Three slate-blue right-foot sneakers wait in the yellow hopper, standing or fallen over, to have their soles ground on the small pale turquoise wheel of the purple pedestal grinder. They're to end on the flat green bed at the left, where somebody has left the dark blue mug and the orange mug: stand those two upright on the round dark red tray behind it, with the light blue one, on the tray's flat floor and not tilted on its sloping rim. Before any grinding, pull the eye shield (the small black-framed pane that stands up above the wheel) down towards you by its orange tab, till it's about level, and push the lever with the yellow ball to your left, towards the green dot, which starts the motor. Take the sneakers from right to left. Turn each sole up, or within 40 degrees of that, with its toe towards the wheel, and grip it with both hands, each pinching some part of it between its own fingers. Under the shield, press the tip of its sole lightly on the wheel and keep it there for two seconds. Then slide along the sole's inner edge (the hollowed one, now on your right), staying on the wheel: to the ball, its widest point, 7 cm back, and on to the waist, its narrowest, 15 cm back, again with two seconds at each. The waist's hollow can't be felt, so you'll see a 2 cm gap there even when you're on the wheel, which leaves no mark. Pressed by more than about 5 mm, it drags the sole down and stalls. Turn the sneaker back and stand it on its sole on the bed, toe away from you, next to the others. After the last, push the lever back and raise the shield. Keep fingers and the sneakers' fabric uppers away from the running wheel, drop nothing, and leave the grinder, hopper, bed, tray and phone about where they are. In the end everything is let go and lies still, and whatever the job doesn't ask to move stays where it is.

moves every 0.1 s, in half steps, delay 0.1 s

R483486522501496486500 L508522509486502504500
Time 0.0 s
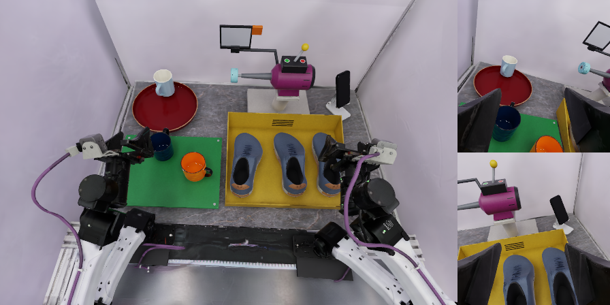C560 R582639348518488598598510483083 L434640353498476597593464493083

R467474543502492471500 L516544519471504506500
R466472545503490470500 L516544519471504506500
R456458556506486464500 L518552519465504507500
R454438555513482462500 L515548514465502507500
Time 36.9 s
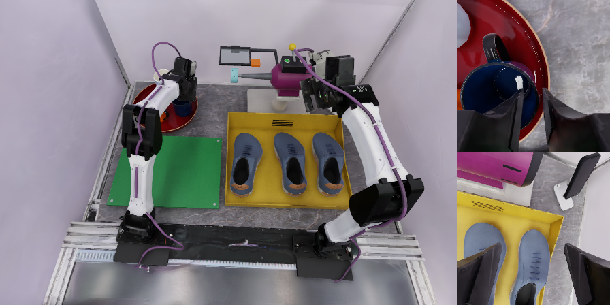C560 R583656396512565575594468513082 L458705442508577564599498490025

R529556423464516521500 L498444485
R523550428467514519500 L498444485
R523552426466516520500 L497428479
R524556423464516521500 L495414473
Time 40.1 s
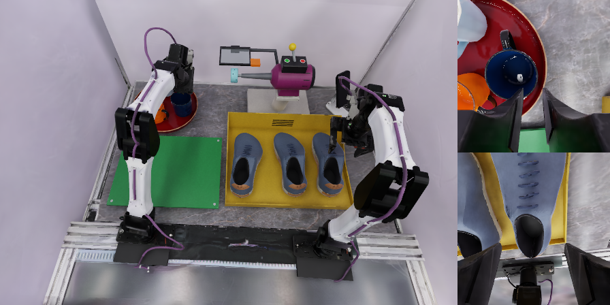C560 R602685361504598517598499482082 L457690437508577563599498490025

hold
hold
hold
hold
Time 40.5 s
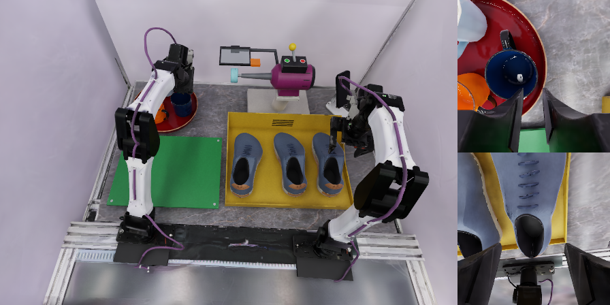C560 R602685361504598517598499482082 L457690437508577563599498490025

hold
hold
hold
R502514511
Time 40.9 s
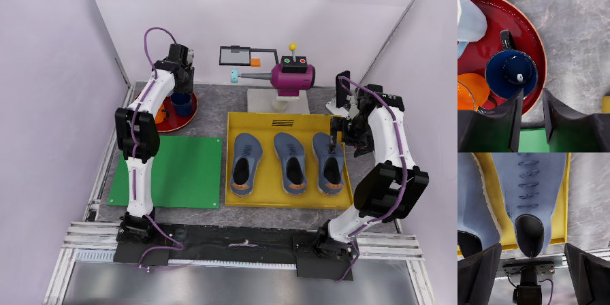C560 R602685361504598517598499482082 L457690437508577563599498490025

R502528520500498500500
R502530520
R502534520
R501528518
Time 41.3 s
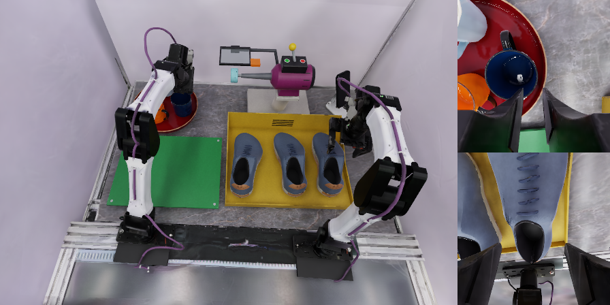C560 R602688362504599516598499482082 L457690437508577563599498490025

R501526518503498501500
R502518515
R501518513
R500516512
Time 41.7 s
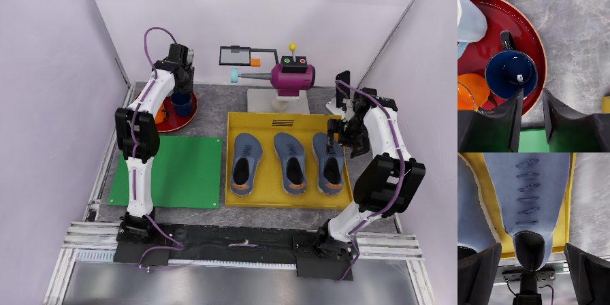C560 R603692364504599515598499481082 L457690437508577563599498490025

R499518510
R499520510
R499520510
R499514510
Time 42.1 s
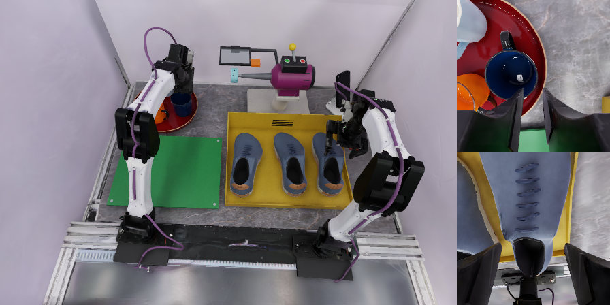C560 R603694365504599515598499481082 L457690437508577563599498490025

R499508510
R500504507
R498502504
R497502502
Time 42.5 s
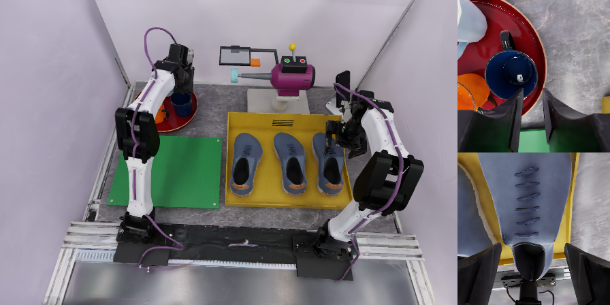C560 R603696366504599516598499481082 L457690438508577563599498490025

hold
hold
hold
hold
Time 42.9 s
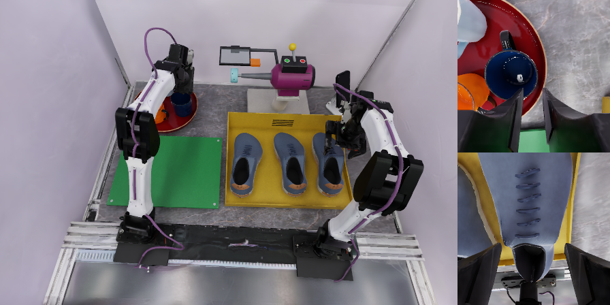C560 R603696366503599516598500482082 L457690438508577563599498490025

hold
hold
hold
hold
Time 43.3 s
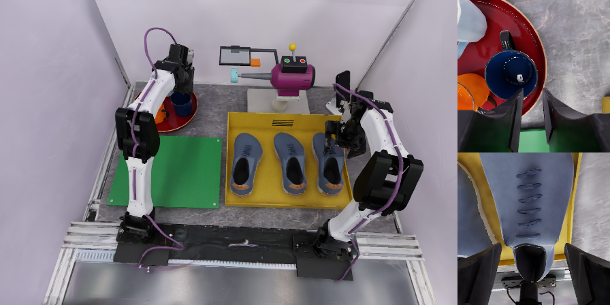C560 R603696366503599516598500482082 L457690438508577563599498490025

hold
hold
R501504502
R499512503
